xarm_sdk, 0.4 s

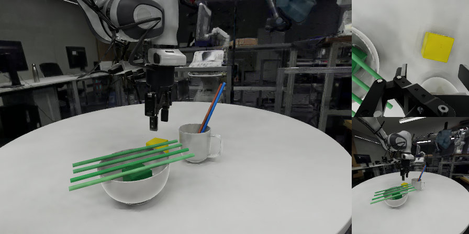R 556 -155 111, -2 7 -100, 99 13 -1, 76. Camera 57 -455 300, 86 43 -28, 44 -90 -4
arm.set_servo_cartesian([555.8, -155.2, 111.4, -179.6, -4.2, 97.6])
arm.set_gripper_position(739)

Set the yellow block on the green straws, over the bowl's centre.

arm.set_servo_cartesian([572.8, -131.0, 79.9, -179.9, -0.3, 86.3])
arm.set_gripper_position(737)
